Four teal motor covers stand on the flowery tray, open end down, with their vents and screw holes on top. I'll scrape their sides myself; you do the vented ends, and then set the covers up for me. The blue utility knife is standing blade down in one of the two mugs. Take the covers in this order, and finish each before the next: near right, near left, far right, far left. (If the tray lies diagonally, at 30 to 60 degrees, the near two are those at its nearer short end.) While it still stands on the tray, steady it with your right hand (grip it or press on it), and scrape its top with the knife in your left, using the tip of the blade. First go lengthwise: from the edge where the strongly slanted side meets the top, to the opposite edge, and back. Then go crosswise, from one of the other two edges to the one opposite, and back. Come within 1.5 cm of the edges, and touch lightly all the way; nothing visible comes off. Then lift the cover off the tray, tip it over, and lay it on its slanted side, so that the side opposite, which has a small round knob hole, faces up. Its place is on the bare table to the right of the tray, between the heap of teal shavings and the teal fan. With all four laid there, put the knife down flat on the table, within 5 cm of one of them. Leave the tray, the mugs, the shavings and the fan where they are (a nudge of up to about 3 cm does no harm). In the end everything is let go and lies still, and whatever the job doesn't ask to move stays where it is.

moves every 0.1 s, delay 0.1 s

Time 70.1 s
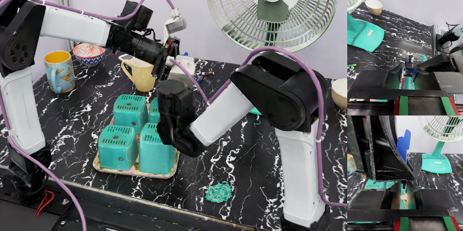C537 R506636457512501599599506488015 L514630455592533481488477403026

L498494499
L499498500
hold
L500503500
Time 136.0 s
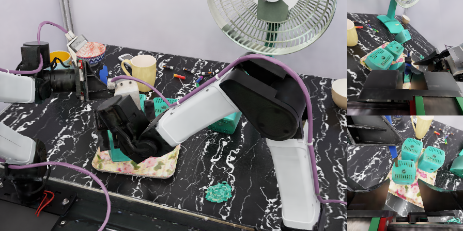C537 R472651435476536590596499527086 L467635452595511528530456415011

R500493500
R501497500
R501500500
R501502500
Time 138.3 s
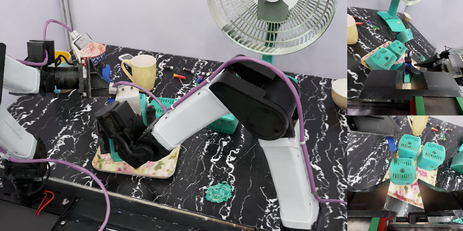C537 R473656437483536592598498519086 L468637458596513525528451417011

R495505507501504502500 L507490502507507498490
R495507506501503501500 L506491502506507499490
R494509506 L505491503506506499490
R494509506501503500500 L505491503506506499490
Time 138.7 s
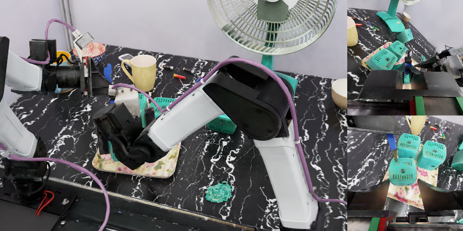C537 R473659438485537592599498517086 L468637459596513524527453416011

R494505506501503501500 L505492501505506498490
R494501506502502502500 L505492499505506498490
R495498504502502502500 L505489499505505498490
R496498503 L505488498505505498490
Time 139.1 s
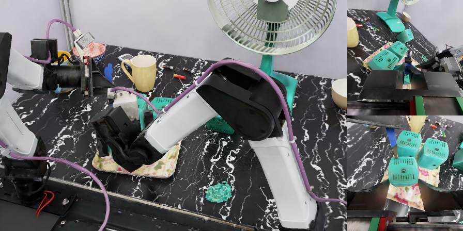C537 R472660438487537592599497515086 L468638460596513523526453416011

R496499503 L504489497504505498490
R495499503 L504489497504505498490
R495499503 L504490498504504499490
R496499502 L503492499503503499490
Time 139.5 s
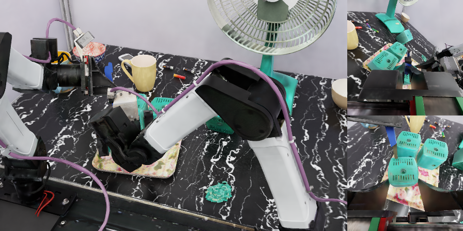C537 R472660439488536592599497514086 L469636460597511521523455414011

R497498502 L502496499
R498498501
R499498500
hold
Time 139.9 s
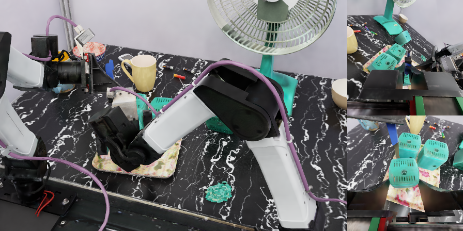C537 R471660439488535593599498513086 L469635460598510519522456413011

hold
hold
R499500500499499501460
R499499500499498501460
R499499500499498501460
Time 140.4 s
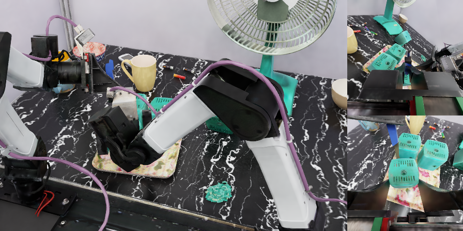C537 R471660439488535593599498513083 L469635460598510519522456413011

R498499499499498501460
R498500499499498501460
R498499499
R498499499
R498500499
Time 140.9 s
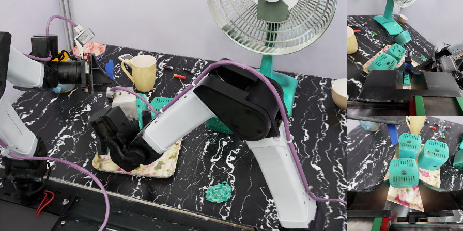C537 R471660439487535593599499514083 L469635460598510519522456413011

R499500499
hold
hold
hold
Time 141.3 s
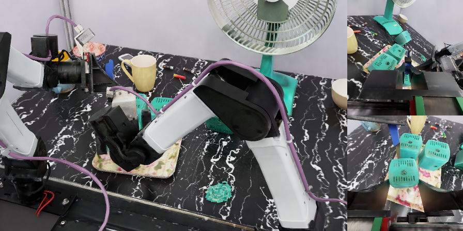C537 R471660439487535593599499514083 L469635460598510519522457412011

hold
R501502499 L499506501
R502503499 L498510503499501501490
R502503499 L497514503
R502503499 L497518503497501502490
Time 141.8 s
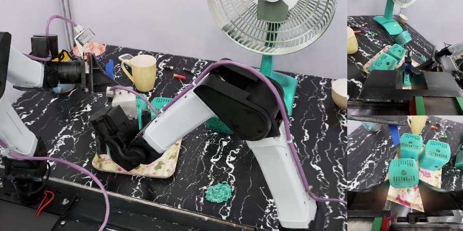C537 R471660439486535593599500515083 L469636460598511519522457412011

R502503499 L498514501
R502503499 L498512499497500501490
R502503499 L498512499497500501490
R502503499 L498514499496499502490
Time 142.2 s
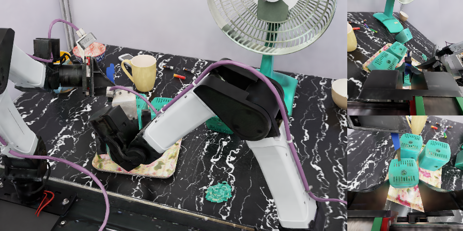C537 R471660439486535593599500515083 L469638460598512518522456413011

R502503499 L498517499495499502490
R501503499 L497518499494498502490
R501503499 L497518499494498502490
R501503499 L497518499494498502490
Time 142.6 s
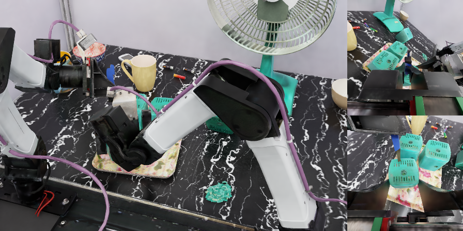C537 R471660439486535593599500515083 L469639460598512518522456413011

R501503499 L497517499494498502490
R501503499 L497517499494498502490
R501503499 L497517499494498502490
R501503499 L497517498494498502490
R501503499 L497517498494498502490
R501502499 L497516498494498502490
R501503499 L497516498494498502490
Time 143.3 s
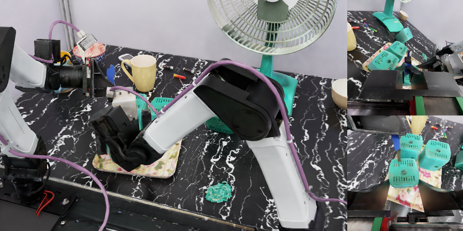C537 R471660439486535593599499515083 L469639460598512518521456413011

R501503499 L497516498494498502490
R501502499 L497516498494498502490
R501502499 L497516498494498502490
R501502499 L497516498494498502490
R501502499 L497516498494498502490
R501502499 L497516498494498502490
R501502499 L497516498494498502490
R501502499 L497516498494498502490
R501502500 L497516498494498502490
R501502500 L497517498494497503490
R501502500 L497516498494498503490
R501502499 L498517493492499502490
R501502499 L498517488490500501490
R501502499 L499519482489500501490
R501502500 L499521478489500501490
L500520472489500501490
R500502500 L500519470487500501490
L501519467486501501490
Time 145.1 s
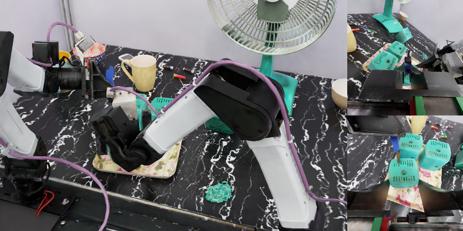C537 R471660439486535593599500515083 L469639457598511519521460411011

L503520466485501502490
L503520466485501502490
L502520468485501502490
L500520475485500502490
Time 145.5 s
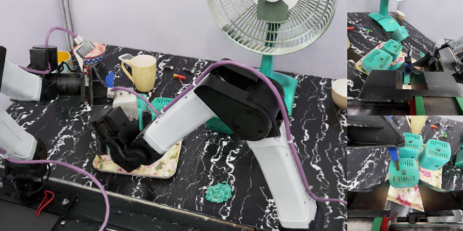C537 R471660439486535593599501515083 L470639449598510517520460411011

L499521478484500502490
L499521479484500501490
L500521478484500501490
L500522477484500501490
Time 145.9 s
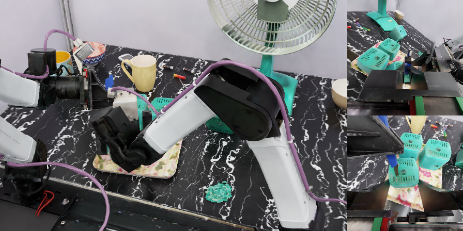C537 R471660439486535593599501514083 L470639447598510518520460411011

L500522477484500502490
L500523477484501502490
L499523480484501502490
L499523483484501502490
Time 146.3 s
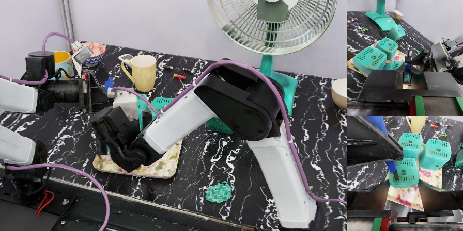C537 R471660439486535593599501514083 L471639444598509518520460410011

L499521486485501502490
L499521486484501502490
L499521487484500502490
L499520487485500502490
L499521487485501502490
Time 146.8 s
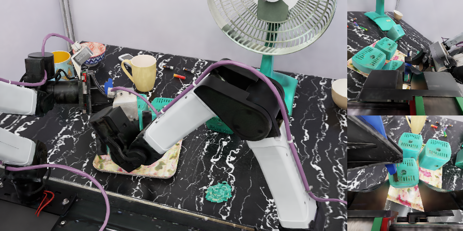C537 R471660439486535593599501514083 L471639444598509518520460411011

L499520487485501502490
L499520487485501502490
L499520487485501502490
L498516500493498503490
L497512513500495504490
L497511517501494504490
L496509520501495505490
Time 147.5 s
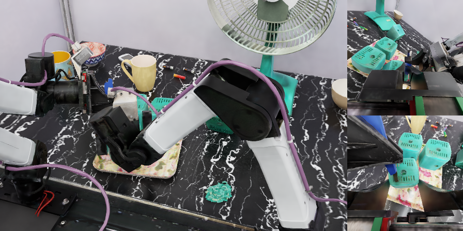C537 R471660439486535593599501515083 L471639444598509517519458411011

L495508525502495504490
L494506529503494504490
L493506531504494504490
L491506533505493504490
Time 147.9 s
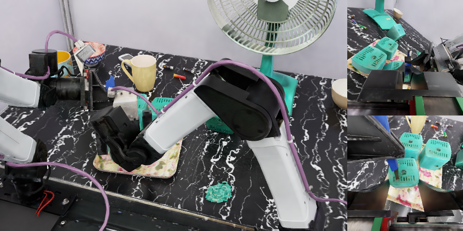C537 R471660439486535592599501515083 L471639448598510515518455412011

L491506534506493504490
L492506533506493504490
L492505529507493504490
L492507527507492505490
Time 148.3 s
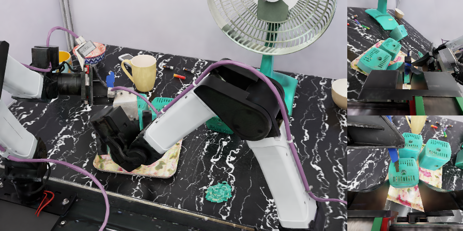C537 R471660439486535593599500515083 L470640453598511514518454413011

L491508527507491505490
L492509528507491505490
L491510528506491505490
L491510528506491505490
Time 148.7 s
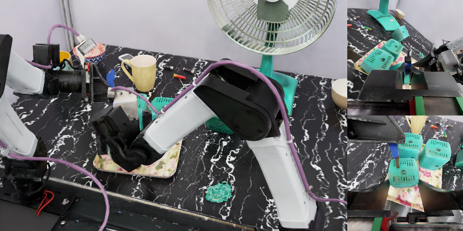C537 R471660439486535593599500515083 L470640456598511515518454413011

L491510528507491505490
L491510526507491505490
L491510523507491505490
L492510521507491505490
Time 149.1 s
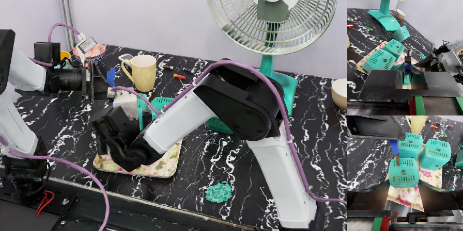C537 R471660439486535593599500515083 L470640457598511514518454413011

L492510521507491505490
L492510521507491505490
L492510521507491505490
L492510521507491505490
L492510520507491505490
L491510523507491505490
L490510526507491506490
L490510529508490506490
L489510530508490506490
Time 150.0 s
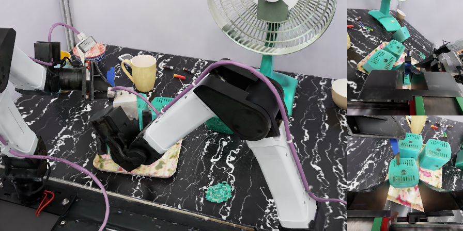C537 R471660439486535593599500515083 L469639459598511515519455412011

L489511528507491505490
L489511526506491505490
L490511523506491505490
L491511521506491505490
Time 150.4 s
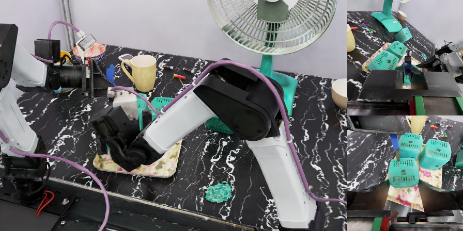C537 R471660439486535593599500515083 L469639461598511515519455412011

L491511520506491505490
L491511520506491505490
L491511520506491505490
L491510520506491505490
L491510520506491505490
L492511512502493504490
L494512504498495503490
L495513496494497502490
L496514489490498501490
L495513486491498501490
L493513484491498500490
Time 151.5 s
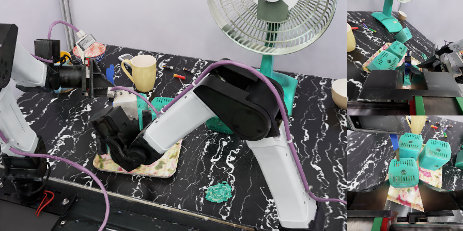C537 R471660439486535593599500515083 L469639460598511516519456412011

L491513481491497500490
L490512481492497499490
L492512482492498499490
L493512483491498499490
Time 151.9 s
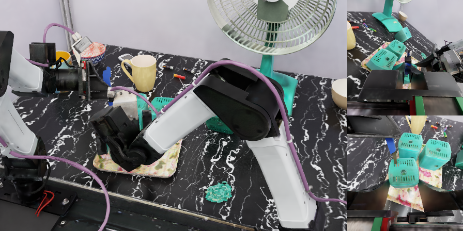C537 R471660439486535593599500515083 L467639457598510519521457412011

L494513484491499499490
L494513483490499499490
L494513482490499499490
L494514482490499499490
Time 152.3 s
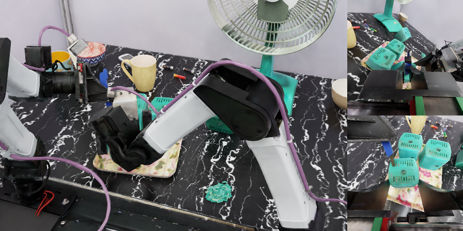C537 R471660439486535593599500515083 L466639455597509520522458412011

L494514483490499499490
L496514485490500499490
L497514488489500499490
L498514489489500499490
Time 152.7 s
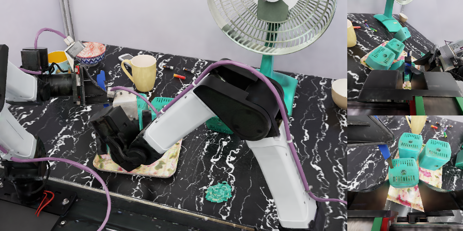C537 R471660439486535593599500515083 L465639453597508522523458412011

L498514489489500499490
L498514489489501499490
L498514489489501500490
L498514490489501500490
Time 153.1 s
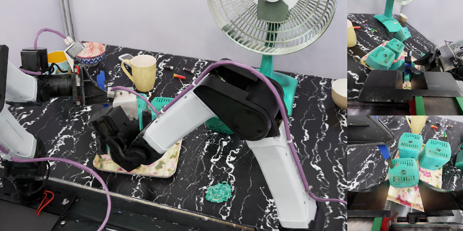C537 R471660439486535593599500515083 L465639453597508522523458412011

L498513490489501500490
L499513490489500500490
L499513491489500500490
L500508498494499500490
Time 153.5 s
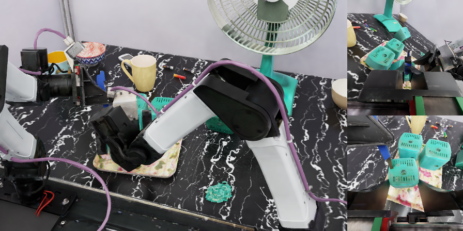C537 R471660439486535593599500515083 L465639453597508521523458412011

L501504506498498500490
L506504507498500500490
L510504507498501500490
L517500508499503501490
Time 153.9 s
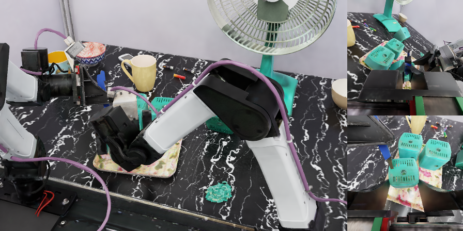C537 R471660439486535593599500515083 L466639454598508519520457412011

L521497510499503501490
L524498512497503501490
L524499513496502501490
L524499513496502502490
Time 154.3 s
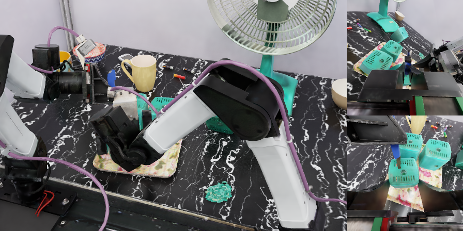C537 R471660439486535593599500515083 L473639455599509513516455412011

L522499512497501502490
L517499511
L514500510498499502490
L512501509498499502490
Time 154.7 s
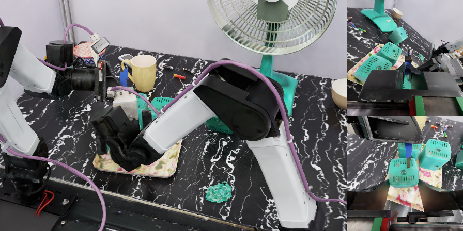C537 R471660439486535593599500515083 L479640456599511510514453413011

L512502509498500502490
L511503509498500502490
L510504508498500503490
L510504507498500503490
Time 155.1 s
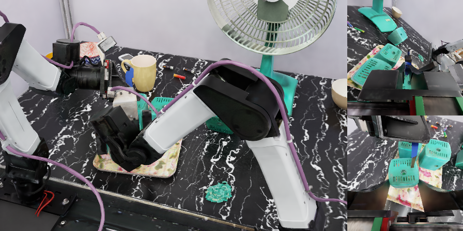C537 R471660439486535593599500515083 L482640457599512508513452413011

L509505507498499503490
L506505506498499502490
L504505506498499502490
L502505506
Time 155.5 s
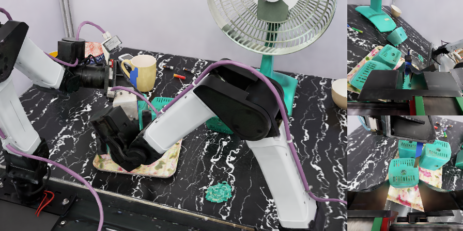C537 R471660439486535593599500515083 L484640458599513507512451413011

L502505506
L501505505
L501505505
L501505505
L501504505
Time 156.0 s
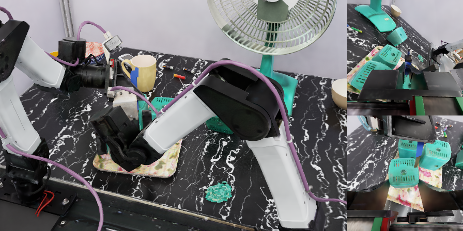C537 R471660439486535593599500515083 L484640458599513507512451414011

L501504504
L500504504
L496511499497498503490
L491517495494498504490
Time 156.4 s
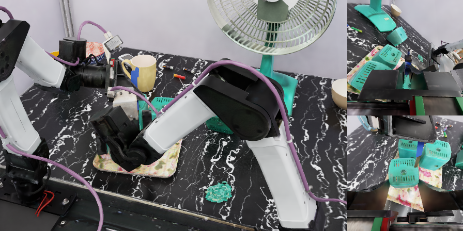C537 R471660439486535593599500515083 L484640458599513507512451414011

L486517494495497503490
L481517493496496502490
L476514490498496501490
L472512489499495500490
L471511488499495500490
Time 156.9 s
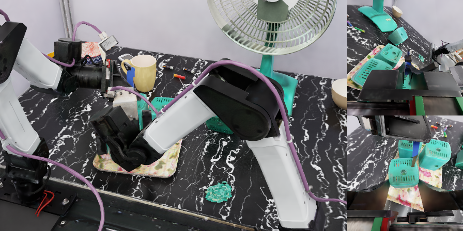C537 R471660439486535593599500515083 L480640458599512511515453413011

L471511487499495500490
L472510486499495499490
L474510485499496499490
L480510486498498499490
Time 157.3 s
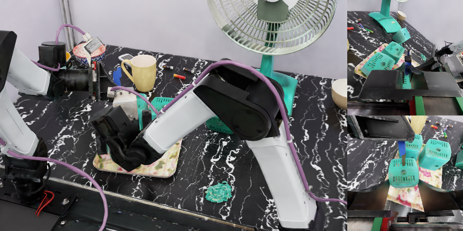C537 R471660439486535593599500515083 L472639457598510519521457412011

L484510486498499499490
L486511487497499499490
L486511487497498499490
L487511487496498499490
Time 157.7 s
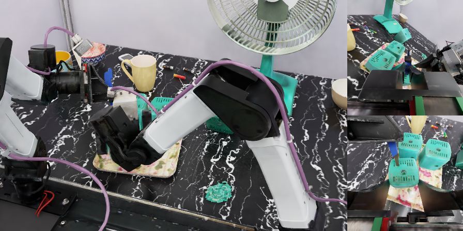C537 R471660439486535593599500515083 L468639456597508521523460411011

L488511488496498499490
L488511488496498499490
L489511488495499499490
L492511489495499499490
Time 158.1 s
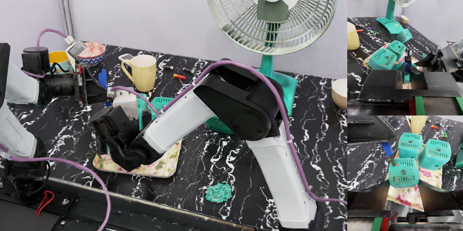C537 R471660439486535593599500515083 L465639455597507524525462411011

L495512490494500499490
L497512490494500499490
L497512491493500499490
L497512491493500499490
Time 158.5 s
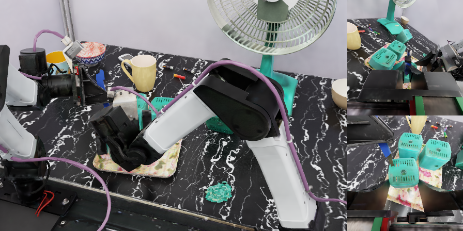C537 R471660439486535593599500515083 L464639454597506525525463410011

L497512491492500500490
L497512491492500500490
L497512491492500500490
L497511492493500500490
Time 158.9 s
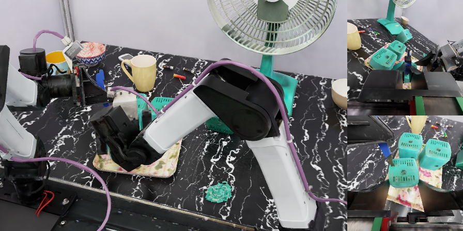C537 R471660439486535593599500515083 L464639454597506525525464410011

L497511492493500499490
L497511492493500499490
L498497496498501499490
L498483501504501499490
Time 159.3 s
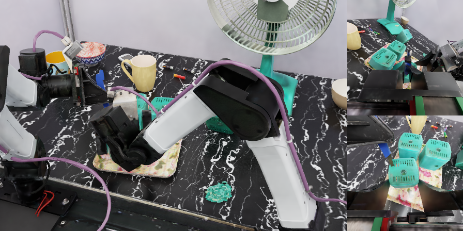C537 R471660439486535593599500515083 L464639454597506525525463410011

L498483501504501499490
L499475505503501500490
L500470509
L505467518499503501490
